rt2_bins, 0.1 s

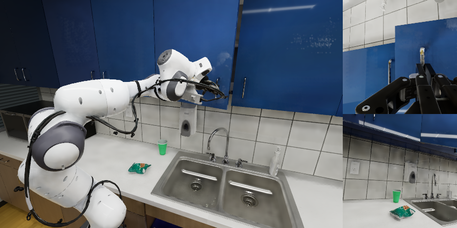R 477 -340 658, 75 -46 -47, 52 85 0, 8. Camera -361 -432 824, 88 34 -32, 36 -93 0

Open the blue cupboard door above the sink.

0 122 131 128 128 128 127 254
